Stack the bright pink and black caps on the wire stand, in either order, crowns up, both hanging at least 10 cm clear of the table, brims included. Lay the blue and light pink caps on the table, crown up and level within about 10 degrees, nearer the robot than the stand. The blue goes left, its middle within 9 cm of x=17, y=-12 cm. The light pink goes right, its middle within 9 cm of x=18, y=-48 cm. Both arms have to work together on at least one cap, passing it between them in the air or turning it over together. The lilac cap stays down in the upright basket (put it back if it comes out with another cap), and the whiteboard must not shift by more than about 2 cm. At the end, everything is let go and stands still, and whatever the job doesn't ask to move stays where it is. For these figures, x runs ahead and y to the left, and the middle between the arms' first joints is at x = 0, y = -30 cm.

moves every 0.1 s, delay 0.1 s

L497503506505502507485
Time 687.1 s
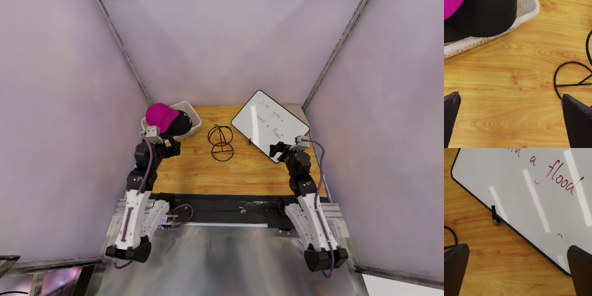C559 R568681361494522597596528499085 L431667362511533594597478497085

L493506511509504513485
L490506517514505519475
L488499520518507522485
L490490523522509524475
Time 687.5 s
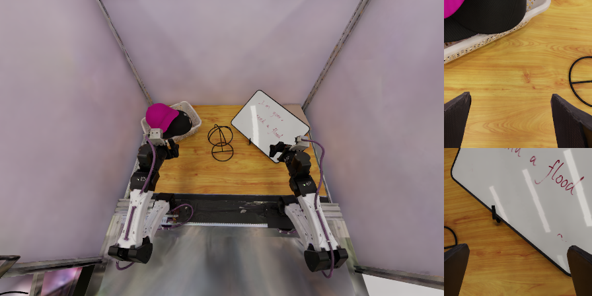C559 R568681361494522597596528499085 L429674364509533594599488495062

L491487524524510525485
L492486524525510526485
L493485523525511526495
L492483523525511526500
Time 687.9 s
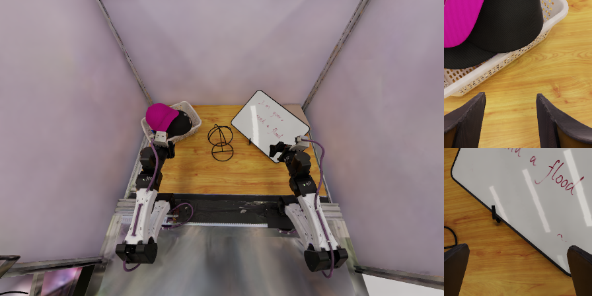C559 R568681361494522597596528499085 L425678370509522597599510488040

L493481522526511526500
L494483523525511527500
L495485522525511527500
L495484521525511528500
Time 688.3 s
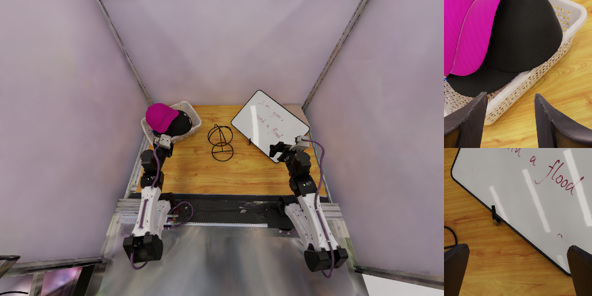C559 R568681361494522597596528499085 L422680376513509599593533484038

L494482520526511528500
L495480519526511528500
L496480518527511528500
L497479516527511527500
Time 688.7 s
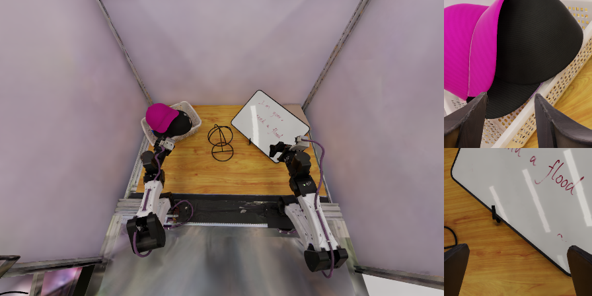C559 R568681361494522597596528499085 L418684383520500598582555483038

L499477513526510526500
L500473509524509523500
L503469503521507518500
L502472502519506516500
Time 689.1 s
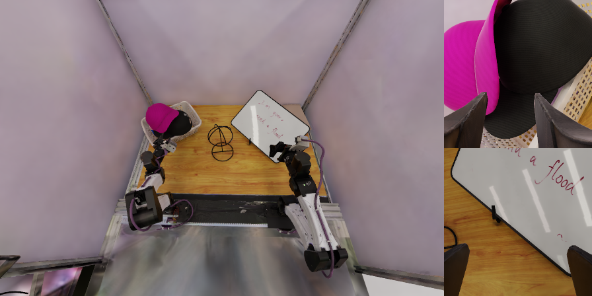C559 R568681361494522597596528499085 L416685388529492595569570485038

L501480502516505514500
L499489504513504513500
L498491504512504513500
L498489503513504513500
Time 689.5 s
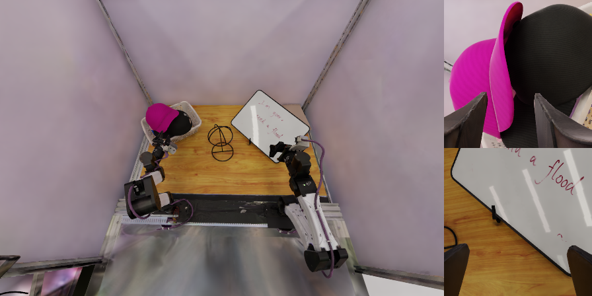C559 R568681361494522597596528499085 L416683390534485593561578490038

L499487501511503510500
L500485500509502508500
L502483499508502506500
L501485499507501504500
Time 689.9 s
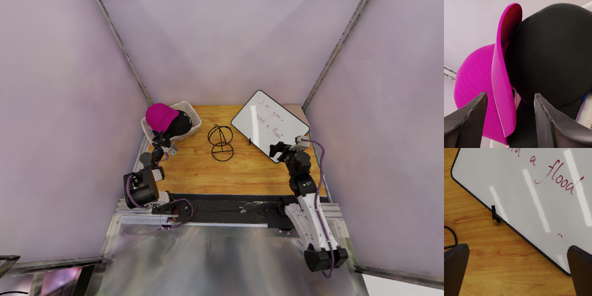C559 R568681361494522597596528499085 L416684391538483591556583493038

L500487499505500503500
L499489500504500503500
L499492500503500502500
L499493501503500502500
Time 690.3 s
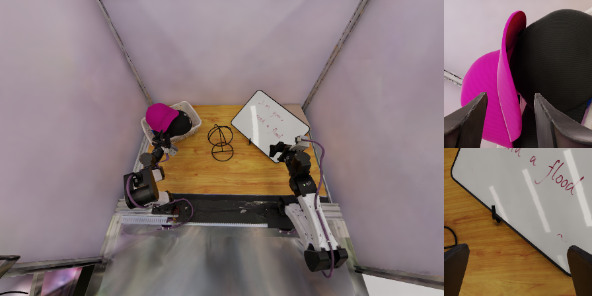C559 R568681361494522597596528499085 L417682391539481590554584495038

L499493501
L499494501
L499497501
hold
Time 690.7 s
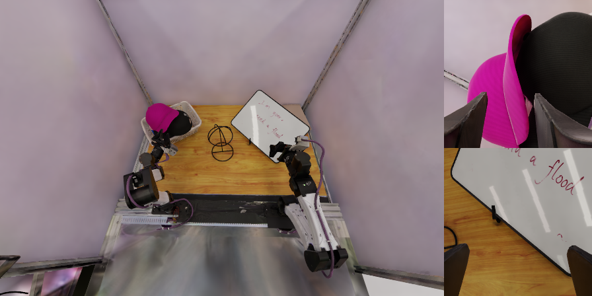C559 R568681361494522597596528499085 L417680391539479590553585497038

hold
hold
R488494503497499505491 L503501515501498504500
R476489506494498509491 L506502529503497509500
R465482508492498513484 L506502538502496509500
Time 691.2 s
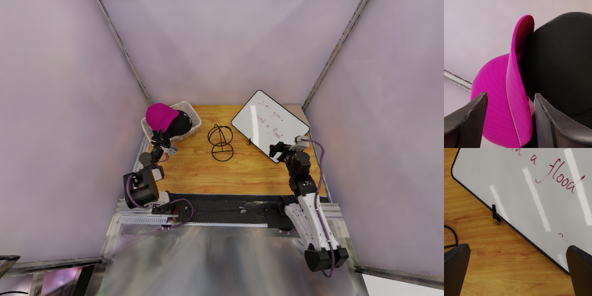C559 R566682361493524597596529500081 L417679392540478589551586498038

R464474510493500516490 L506505538501496506500
R467472509493502518484 L502503533500495503500
R469473509492503518490 L501505532498496501500
R468474508492503519484 L500507523497496500500
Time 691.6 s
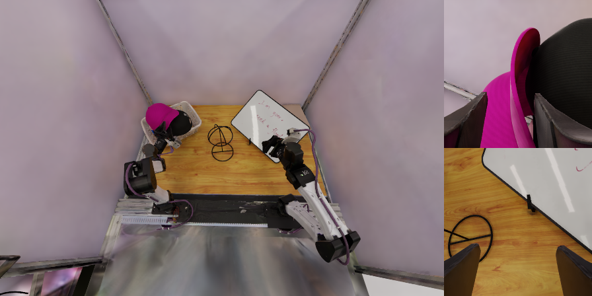C559 R554677364484532593591541502063 L419677403541478589544590503038

R466474508491502518490 L500509514496497499500
R466475507491502519487 L493503509495493493500
R466474507491502519493 L488494509494491487500
R465473507492501519492 L484487512494488483491
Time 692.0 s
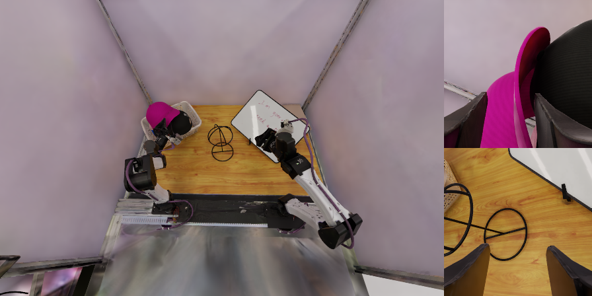C559 R542672368477539589584554498047 L418677407538478590544590504038

R464474508491501519500 L483482512494487480491
R463475508490500518500 L484485513494486478481
R462475507490499519500 L485491513493486477487
R461474505490499519500 L484495514492485476474
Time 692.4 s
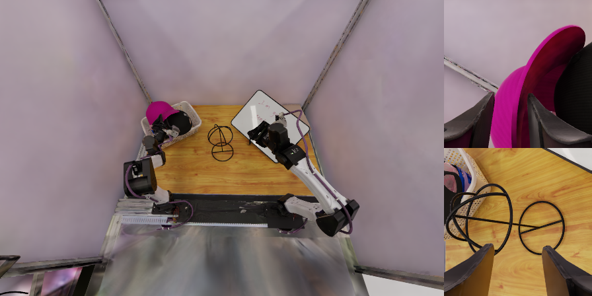C559 R531665371471543585575566492041 L413669410525474593555583508021

R460475504490498519500 L483494514493485476482
R459474504490498519500 L488482509494488482490
R459474505490498519500 L494468503497492488495
R462475504490498519500 L505462494497495495495
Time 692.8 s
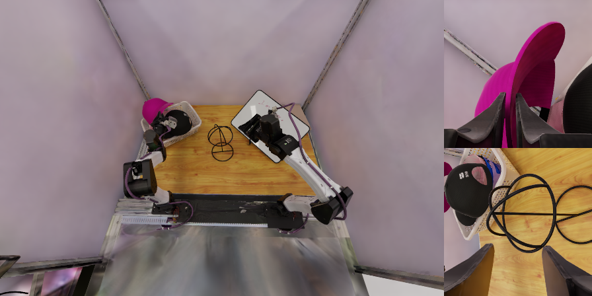C559 R519660374462546581564576487041 L409666415509476597568573511006

R463476503491498518500 L515459488499498499495
R472479501492498515500 L519470489
R473479501493498514500 L524478487497499503495
R473479501493498513500 L526484485496499506495
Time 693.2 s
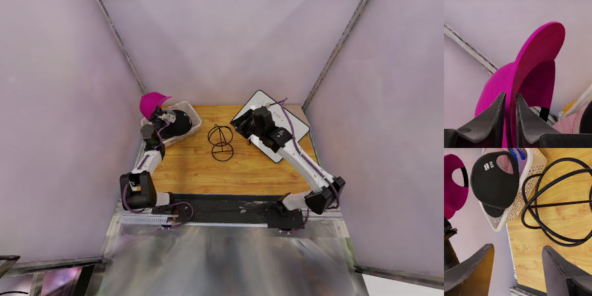C559 R509655377455546576552583481041 L413652411508474596569571513006

R472479501494498513500 L529484483497498508495
R471479502493498513500 L531480479499499508495
R471479502493498513500 L531478477500499507495
R473478502493498513500 L530482478499499506495
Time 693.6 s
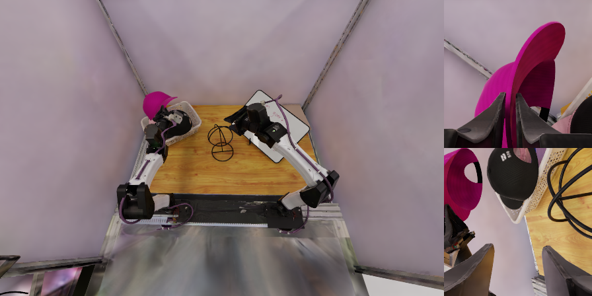C559 R501651379449546573544587476041 L423647406511477597565576511006

R472478501493497514500 L531485477499499505495
R472479501493497514500 L532488476499499505495
R472479501493497513500 L530491477499499504495
R471478501493497513500 L530493476499498505495
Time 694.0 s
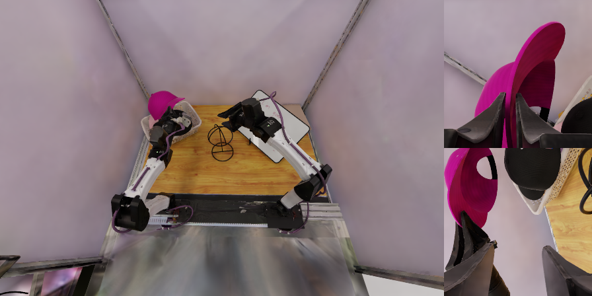C559 R493647381443544569535589471041 L434642399516477596561579508006

R471478501493497513500 L528494475500497505495
R474479500493498513500 L527495476500497506495
R481483498495498510500 L516497483500496505495
R484485498495498509500 L511500486500495505495
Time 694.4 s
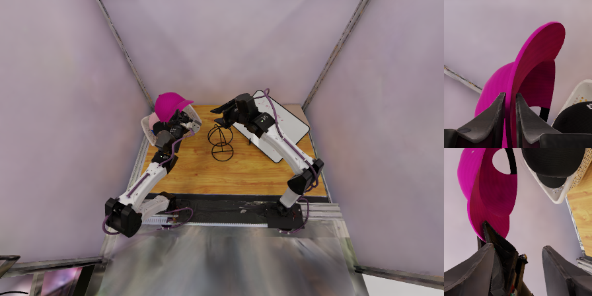C559 R485643383437542565526590466041 L446640391520477595558581507006

R486484498496498508500 L508502488500494505495
R485483499497499508500 L512502487500496505495
R486485498497499507500 L511501487500497504495
R488487497498498506500 L507502489500496503495
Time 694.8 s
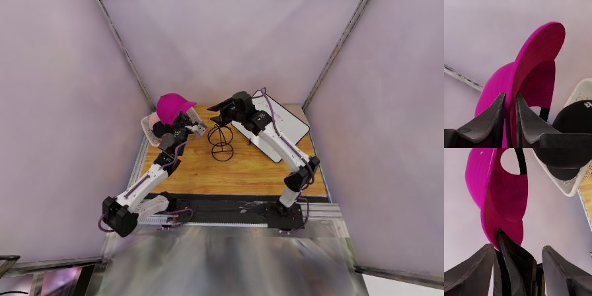C559 R481641384435541564521590463041 L450639388519477596555583509006

R491487497498498505500 L506503491500497503495
R492487498499499505500 L506503492500497503495
R492487497499499505500 L506503492500498503495
R492488497499499505500 L507503492500498503495
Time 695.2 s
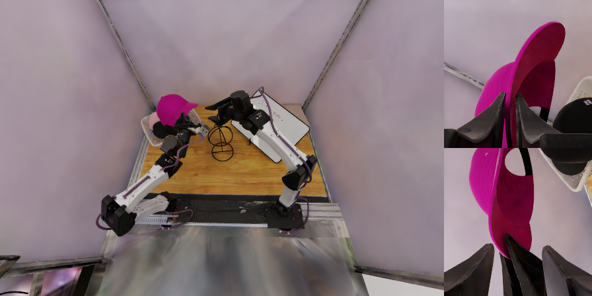C559 R479640385433540562518590461041 L452639385517478596553584510006

R492488497499498505500 L507503492
R494488498500498504500 L504503494
R495488497500499504500 L502503496
R497489497501499503500 L501502497
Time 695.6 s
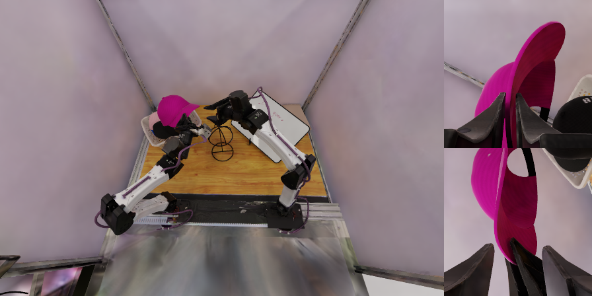C559 R478640385432540562517590460041 L454639384517478596551586510006

R497489497501499503500 L502502497
R497489497 L502502497
R498490497 L502502498
R498493498 L501502499
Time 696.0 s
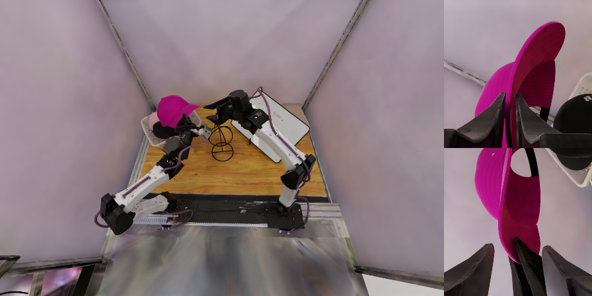C559 R477638385431539561515590460041 L454639383516478596550586511006

R499497499 L501502499
R499498500
R500498500
hold
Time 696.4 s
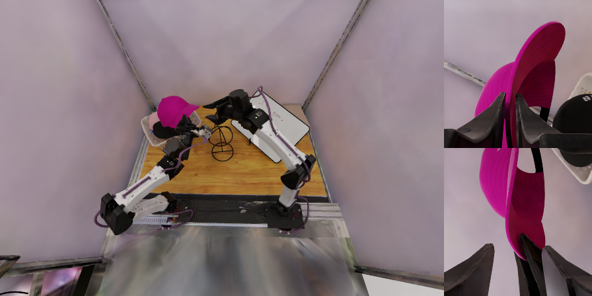C559 R477637384431538561515590460041 L454639383516478596550586511006

hold
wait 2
R496495500499501498500 L503500497
R493491501498501497500 L507501495
R483497503498501497500 L510501493
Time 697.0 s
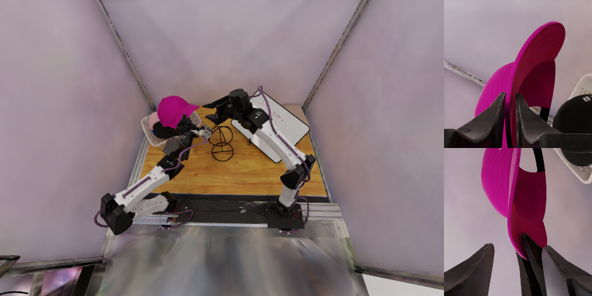C559 R476635384430537561514591461041 L454639383516478596550586511006

R478513505496502496500 L509501492
R478528507495503494500 L506501494
R480530509495503494500 L505501495
R483524510497503496500 L503501497
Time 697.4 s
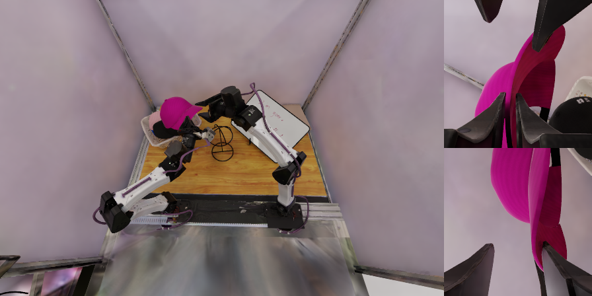C559 R468635385429538560515591461041 L458639380517477596551585511006

R485515511498503497500 L502502498
R491508508499503498460 L501502500
R496505506500503499460 L501503501
R502507502499503498474 L501503502
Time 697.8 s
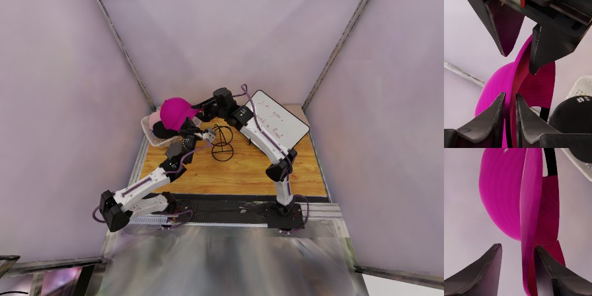C559 R462639387430540559517590460017 L458638379516477596551585512006

R504503504500504499495 L503505502
R504503504500504499495 L503505502
R504503504500504499495 L503505502
R504503504500504499495 L503505502499501501519
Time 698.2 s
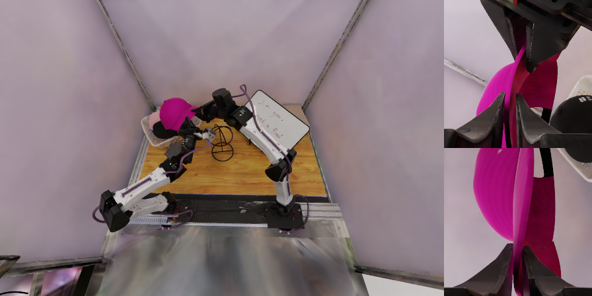C559 R462640387430541559518590459006 L457638379515477596551585513006

R505502504500504499495 L503504501499501501519
R505499503500503500496 L503502500500501501534
R503492499 L503502500500501501519
R501490497 L506501485499501500513
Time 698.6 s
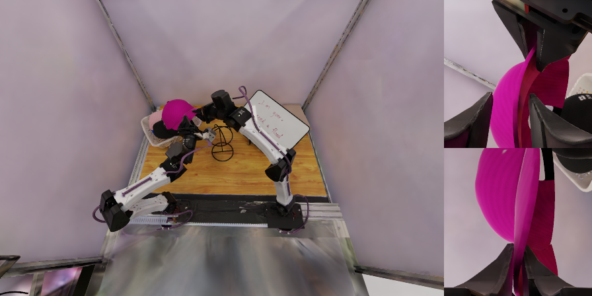C559 R463643389434543562518589457006 L458639379515477596551585512035

R501491496501498502496 L509500471
R501491496501498502496 L507498466
R501491496 L492497464495495493505
R501492497 L480499465491491488505
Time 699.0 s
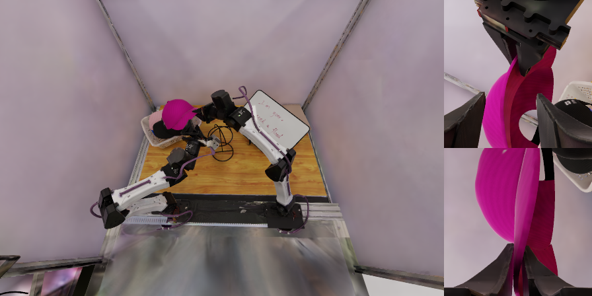C559 R463643389434543562518589457006 L464639371522477595551585508042

R501493497 L473502470486490483509
R500495499 L468502476483490480505
R500497499 L463502484482489478509
L464503485481490477505
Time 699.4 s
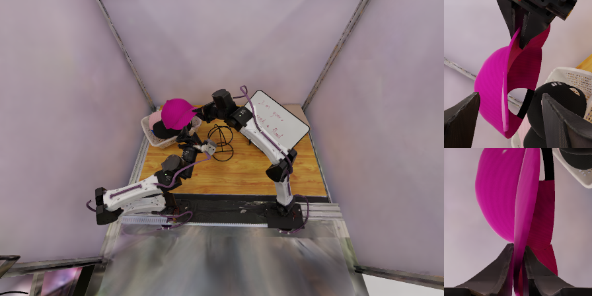C559 R463641387433542561517589458006 L460639362516484597563578502052

R513504501503497502496 L467510488481492478507
R527508501506494505496 L468513490481493480500
R531509501506493505496 L473515493485494485500
R536501505510492508496 L471517496485494485500
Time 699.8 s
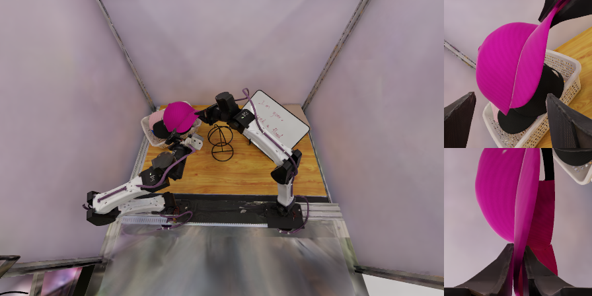C559 R468645386431542559517588457006 L452638358511496599579561493059

R532495505514490511496 L468519499485494485500
R525502500512489509496 L469514499487495486500
R528505500512489508496 L469512498488497483500
R529504500513488508496 L472513498487499482500
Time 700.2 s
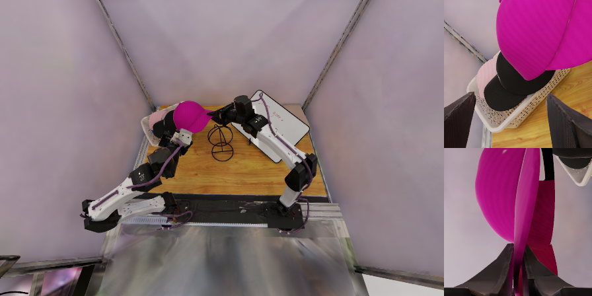C559 R481647387425532558512592464006 L444642358506507600586550491059

R526505498511488507496 L476512499488499484500
R530506499511488507496 L477513499488500482500
R531506498512487508496 L480516500488502481500
R527508496511488507496 L482514500489503482500
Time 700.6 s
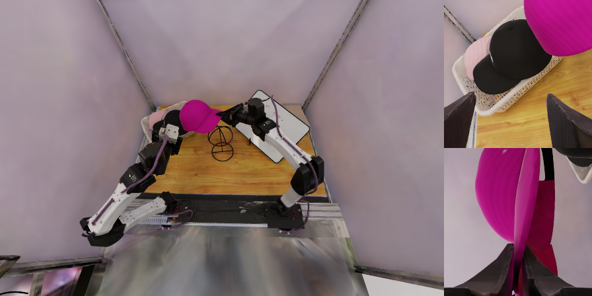C559 R491649388419522554507596471005 L435647360503517599593536491059

R531510497511488507496 L482517503489503481500
R531509496512488507496 L488520507489507480500
R528508494511488507496 L492518507491507481500
R531509495510489507496 L493524511490508481500
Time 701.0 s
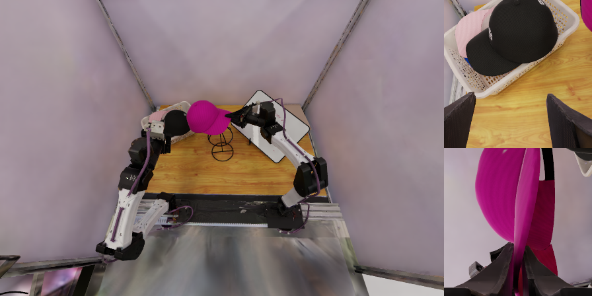C559 R502652389413511549501598479005 L423653362499526596598520495059

R531509494510488507496 L498531515489510481500
R530510494509488507496 L494532517489508482500
R532513496508488507496 L489531519489505481500
R533516497507488507496 L489527519491505481500
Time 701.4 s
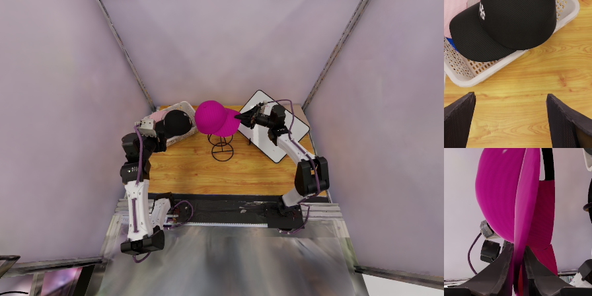C559 R514653388409500542495599491005 L418663367506538592600504492059

R530522499504488506496 L487521518493504483500
R520523502500491504496 L483522519494502483500
R508519501497494502496 L482522520494502483500
R501515501496496501496 L482521519494501484500
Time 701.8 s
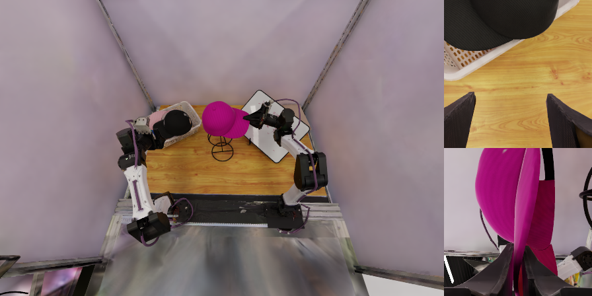C559 R523654387406491533490599500005 L412673373514547587599486491059

R499515503495498500496 L480521519494501484500
R499518506493500500496 L479520519494500484500
R499519508492501500496 L479516518495500485500
R500519509491501500496 L477514520495499485500
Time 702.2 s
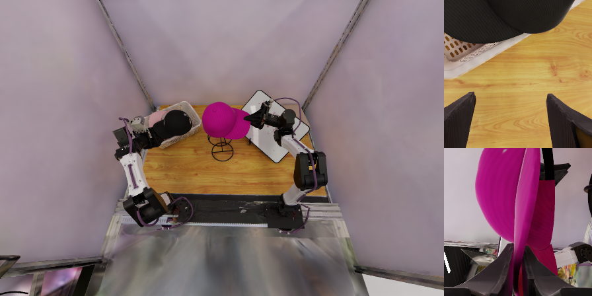C559 R523653385405489530489599502005 L406685379522555580595469495059

R500515509493501500496 L477509521496499486500
R500508506495501500496 L477506521497499487500
R500502503 L483501515499499490500
L486499512499499492500
